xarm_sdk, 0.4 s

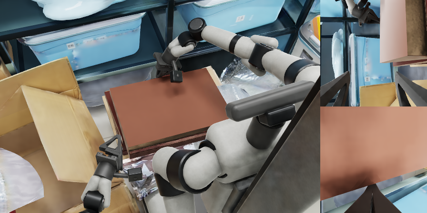R 510 51 47, 0 46 -89, 3 89 46, 0. L 234 282 130, 80 -59 -14, -13 7 -99, 59. Camera -263 322 1082, 51 -19 -84, -34 -94 0
right.set_servo_cartesian([509.7, 50.9, 46.6, 152.4, -0.8, 178.5])
right.set_gripper_position(0)
left.set_servo_cartesian([233.6, 282.1, 129.6, -98.2, -1.3, -126.3])
left.set_gripper_position(558)

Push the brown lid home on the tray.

right.set_servo_cartesian([503.0, 46.7, 47.5, 153.7, -0.3, 178.4])
left.set_servo_cartesian([233.7, 282.1, 129.7, -98.2, -1.3, -126.3])
left.set_gripper_position(563)
